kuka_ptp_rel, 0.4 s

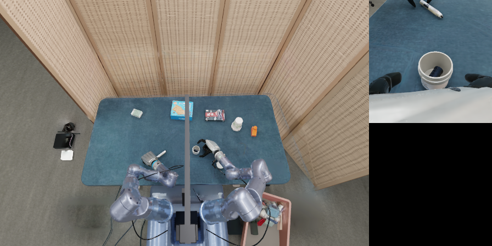R joints 40 -102 10 -67 -68 45 20, 402 -87 40, -12 83 -54, 99 14 0, 86, tips -6 82 134, -13 154 138, -23 79 97, -35 84 75, -51 82 66. L joints -53 -123 -27 -79 -3 109 57, 324 229 12, 9 -11 -99, 76 65 0, 46, tips 0 88 126, 14 130 141, 21 81 92, 35 87 77, 51 83 66. Camera -84 -2 1319, 48 2 -88, 2 -100 -1

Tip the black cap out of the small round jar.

R: PTP_REL {A1 0.38, A2 -2.24, A3 0.13, A4 1.87, A5 0.38, A6 0.14, A7 -0.59}
R: GRIP(84.0)
L: PTP_REL {A1 -1.50, A2 -0.42, A3 1.59, A4 0.80, A5 -2.13, A6 -0.04, A7 -2.13}
L: GRIP(44.2)
